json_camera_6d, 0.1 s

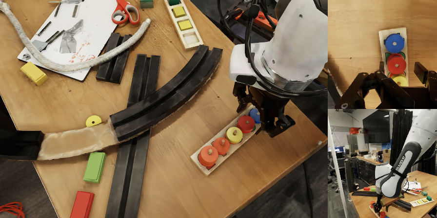R 192 23 603, 0 46 89, 53 75 -39, 55. Camera 596, 1 -45 -89
{"arm": {"position": [0.192, 0.023, 0.603], "rotation": [0.846, -0.471, 0.248, 0.532, 0.752, -0.388], "gripper": 0.055}}

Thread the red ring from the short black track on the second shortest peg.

{"arm": {"position": [0.194, -0.008, 0.546], "rotation": [0.847, -0.472, 0.245, 0.532, 0.757, -0.379], "gripper": 0.083}}
